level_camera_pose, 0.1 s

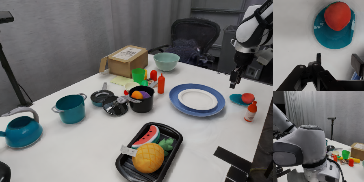R 461 426 732, 0 100 1, -71 1 -70, 58. Camera 500, -1 53 85, 100 2 0
R615606433500600501429501430058

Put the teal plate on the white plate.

R614616434500600500429500429088
